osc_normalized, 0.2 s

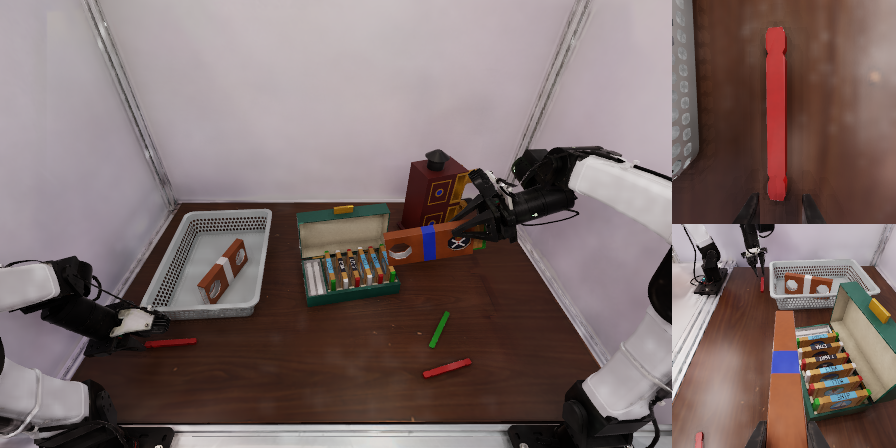R 297 -227 262, 0 91 -41, 100 0 0, 21. L 194 426 31, 19 -31 -93, -98 -7 -18, 26. Camera -176 10 659, 77 0 -63, 0 -100 0

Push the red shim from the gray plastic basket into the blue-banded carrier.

[0.000, 0.000, 0.000, 0.000, 0.000, 0.000, 1.00, 0.007, 0.002, -0.028, 0.007, -0.014, -0.002, 0.45]
